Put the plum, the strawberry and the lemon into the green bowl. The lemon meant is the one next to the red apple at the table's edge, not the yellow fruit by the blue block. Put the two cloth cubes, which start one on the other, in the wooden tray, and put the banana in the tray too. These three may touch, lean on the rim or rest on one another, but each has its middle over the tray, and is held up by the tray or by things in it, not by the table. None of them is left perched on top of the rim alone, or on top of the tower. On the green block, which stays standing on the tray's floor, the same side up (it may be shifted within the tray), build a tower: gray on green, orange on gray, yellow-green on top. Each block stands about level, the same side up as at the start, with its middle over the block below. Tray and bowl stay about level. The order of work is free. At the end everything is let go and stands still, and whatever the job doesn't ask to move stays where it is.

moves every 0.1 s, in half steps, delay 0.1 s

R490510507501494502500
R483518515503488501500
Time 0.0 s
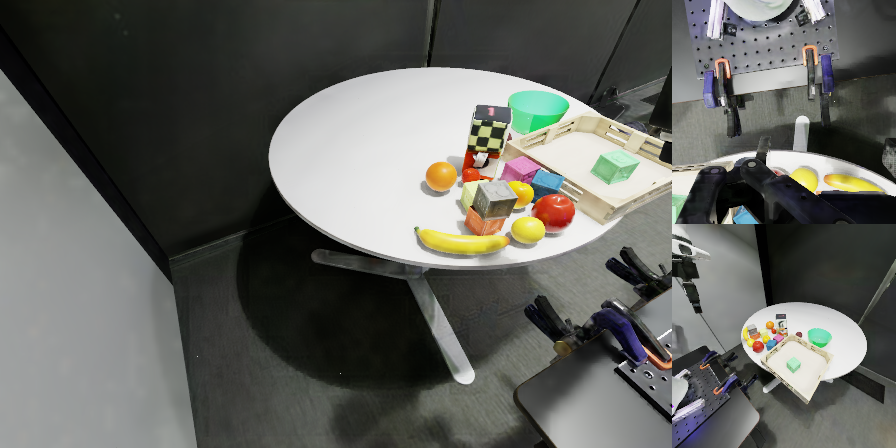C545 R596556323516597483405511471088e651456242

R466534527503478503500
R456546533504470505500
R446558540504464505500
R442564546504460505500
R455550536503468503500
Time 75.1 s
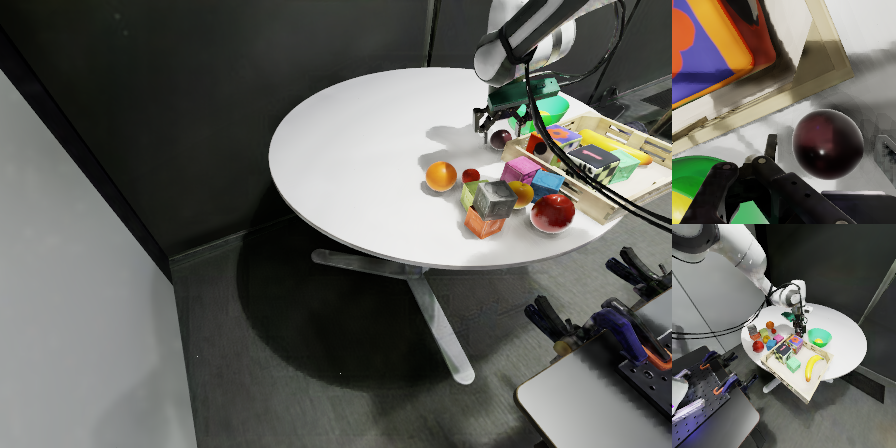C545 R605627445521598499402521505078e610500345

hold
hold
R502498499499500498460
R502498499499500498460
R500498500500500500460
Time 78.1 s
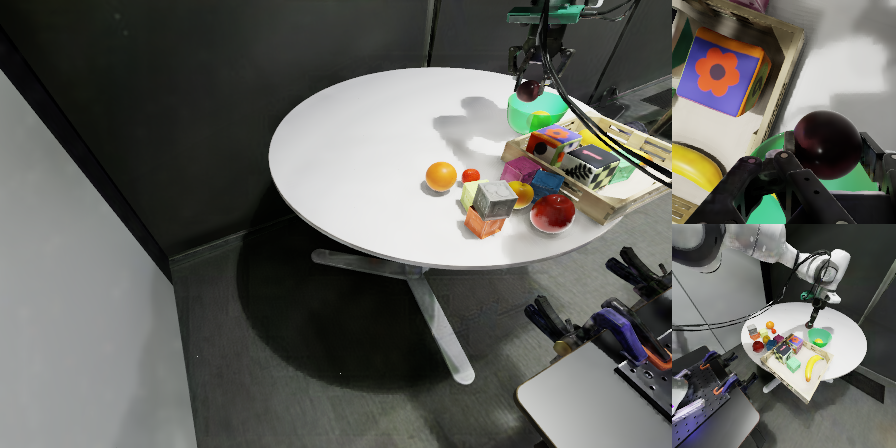C545 R617598454490597478433510574053e627506352

R516512530499542516490
R516514530500542515490
R517516527500544515490
R518516529502544514490
R517520532504544514490
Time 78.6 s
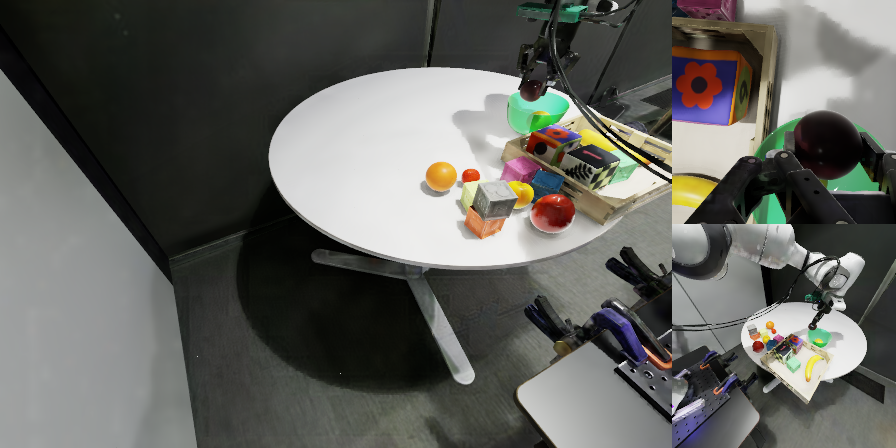C545 R621600458477595481454507589053e633510353

R517524532505544515490
R518534529507544515490
R519544527507544515490
R515558517505534511490
R509564509503524507490
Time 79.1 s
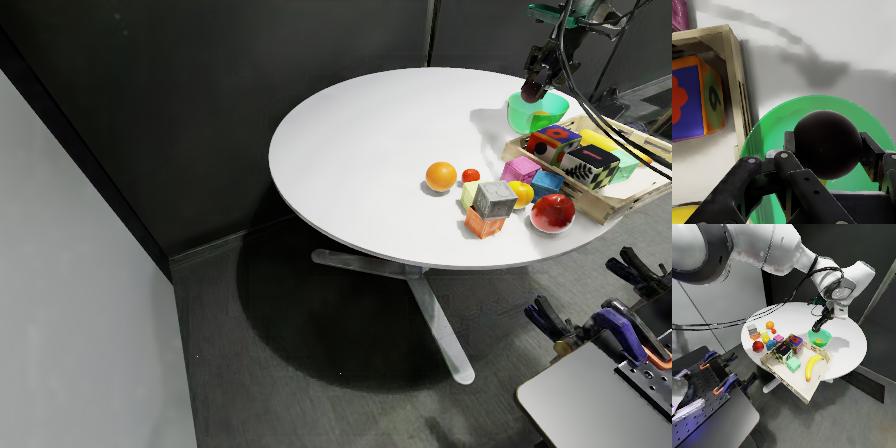C545 R624605463465593491478502597053e637511354

R503560507502514504490
R501554506503510503490
R502546508503508501490
R502538508503506503490
R504530509503504503490
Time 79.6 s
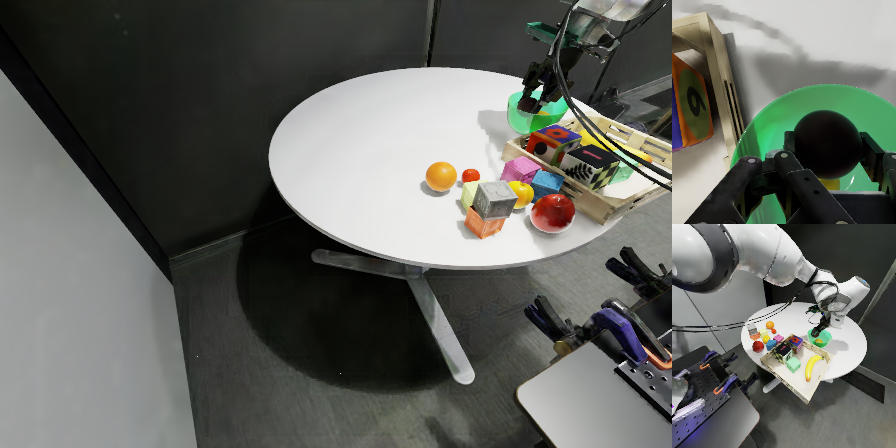C545 R624615462464593491482502598053e637514354

R503526512505504502490
R504524514505504502490
R504520514505504502490
R504518514505504502490
R505518515505504502490
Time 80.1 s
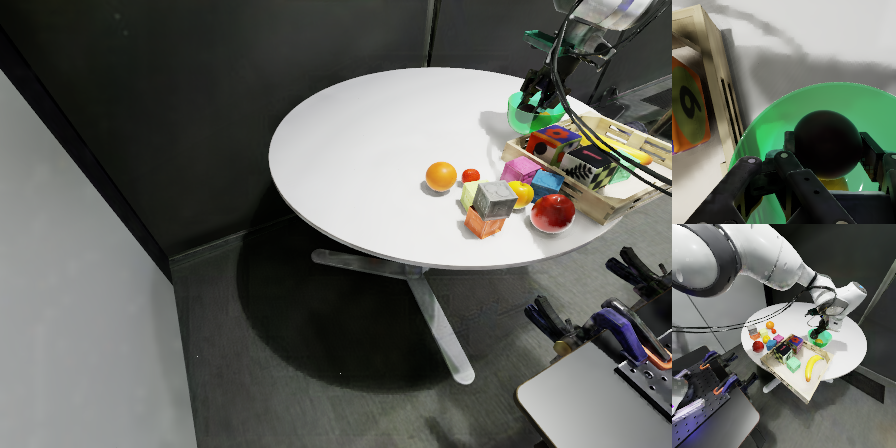C545 R624618462464593491483503598053e637516355

R507516515
R505516515
R505512515
R505510515
R505508515
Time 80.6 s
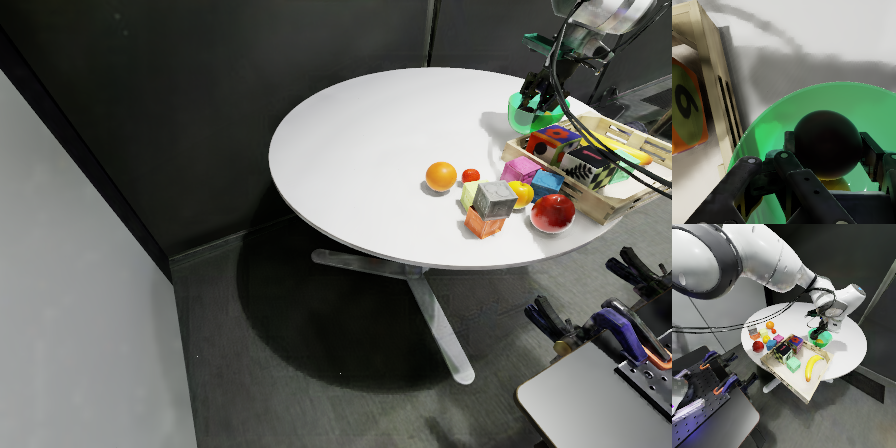C545 R624620462464593491483503599053e637517355

R505506515
R505506515
R505506511
R503506507
R502504504
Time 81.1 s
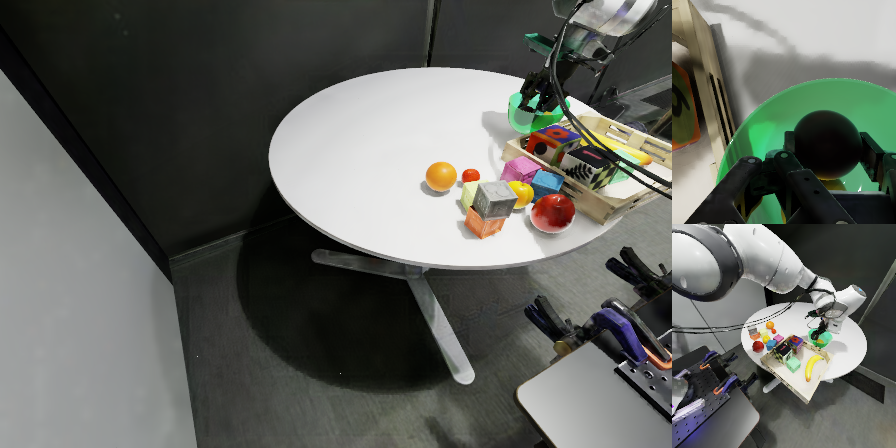C545 R625621463463593494485501599053e638518355

hold
hold
hold
hold
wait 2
R501500497500498500514
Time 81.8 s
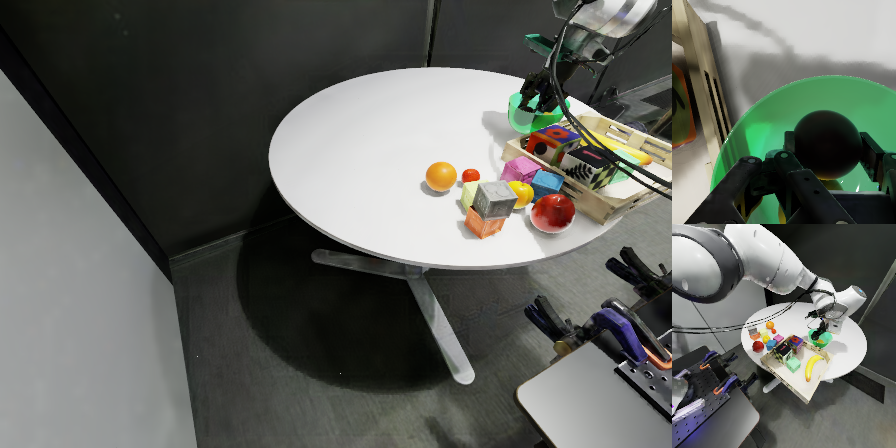C545 R625621464463593494485500599053e638518355

R501500497500498500509
R501500497499498498509
hold
hold
hold
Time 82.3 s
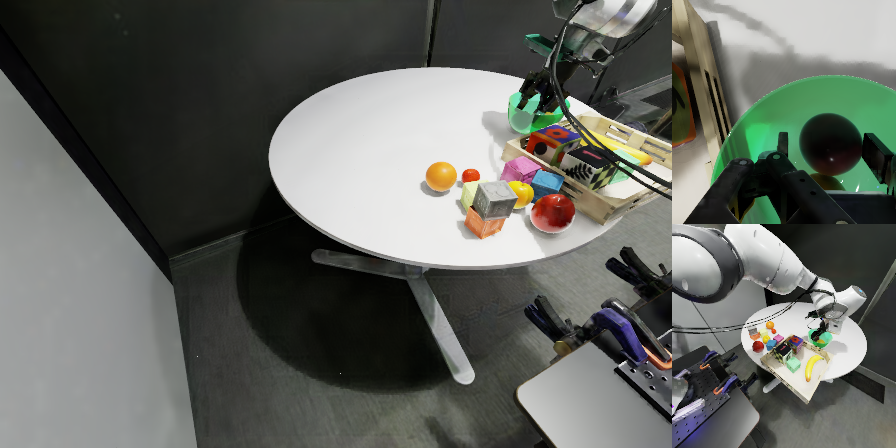C545 R625621464463593494484500599062e638518355

hold
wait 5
R504500498
R504484498
R501470497
R501444497
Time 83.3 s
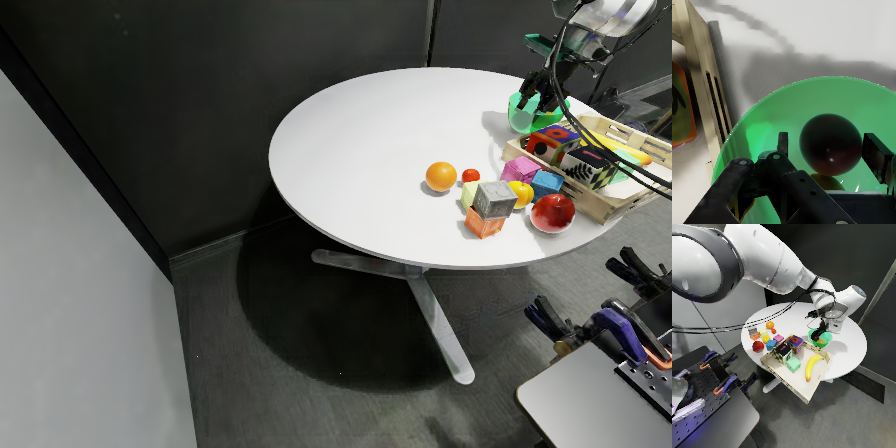C545 R625620464463593494484500599062e638517355

R500422496
R493412485499492498500
R486414474499484498500
R475436461501472497500
R468458449502462495500
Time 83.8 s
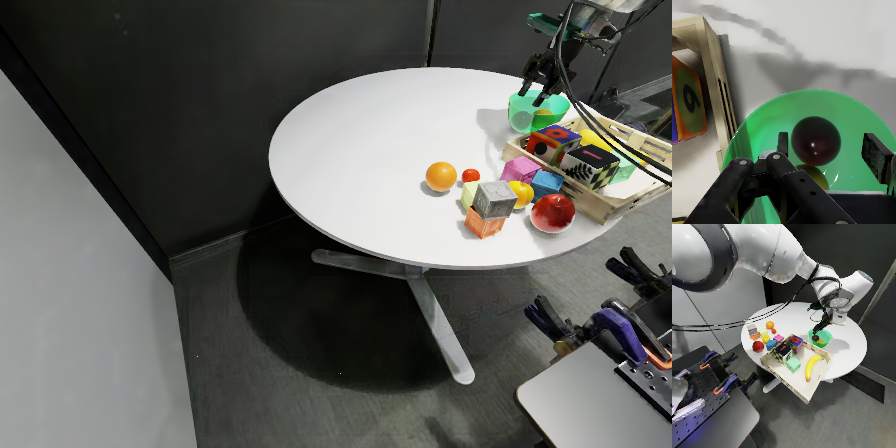C545 R623607465465593493476499597062e637512354

R466476441504458494505
R464486437504456494505
R464488437505454496500
R466490441505454497500
R467490443508454498500
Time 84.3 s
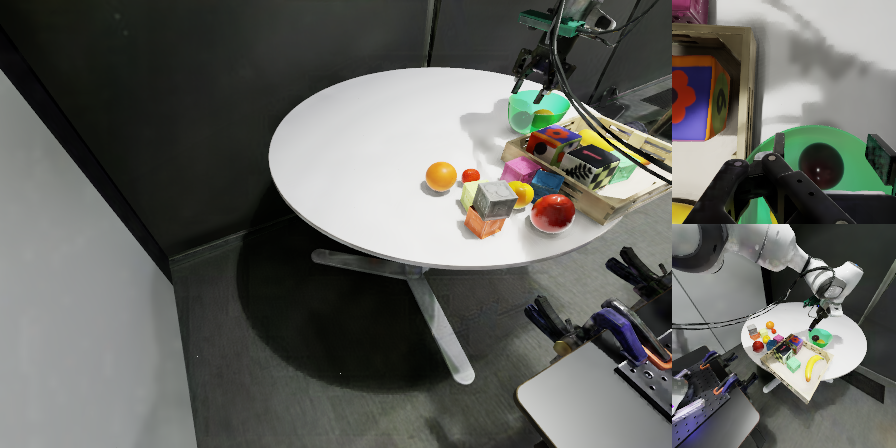C545 R617605457472595486450498586067e632505352

R465492443508454498500
R463492444509454500500
R461494443511454499500
R462494445511454499500
R461496443511454499500
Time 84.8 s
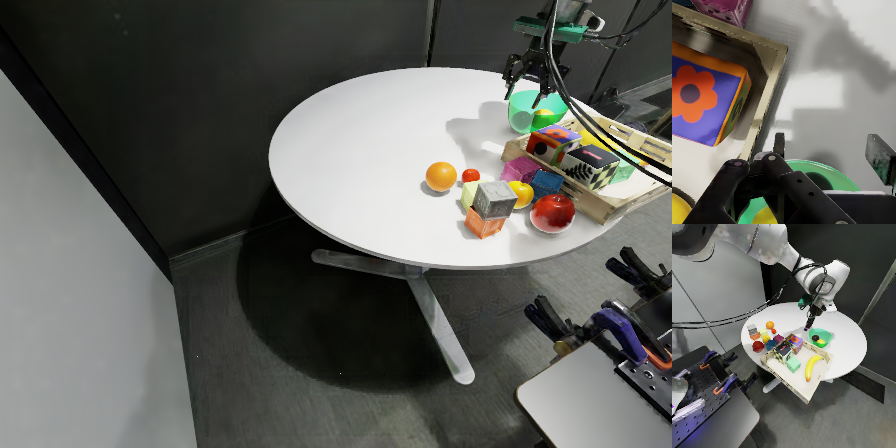C545 R611605450478596483427496568067e628498349

R461496443512454501500
R463496442512454501500
R463496442510452502500
R463496442510452502500
R463496444511452504500
